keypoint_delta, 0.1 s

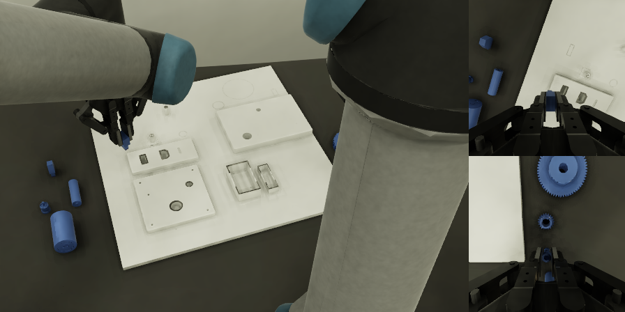R 222 679 586, 0 100 0, 95 0 32, 12. L -186 627 640, 0 100 0, 76 0 65, 11. Camera 716, 0 73 68, 100 0 0

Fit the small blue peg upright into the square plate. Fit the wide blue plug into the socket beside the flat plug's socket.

R500500500510500504489500497 L551512520495501485505501510
